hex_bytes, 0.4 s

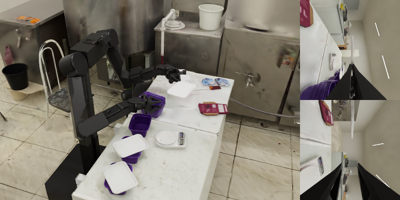R 57 1039 1475, 100 0 8, 0 -100 1, 37. L 195 1037 1739, 42 -1 -91, -2 -100 1, 4. Camera 1240, 0 56 83, 100 0 0

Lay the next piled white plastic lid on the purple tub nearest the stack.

7FF7FA7FF8008008009E571E81DA417F2725808FFF
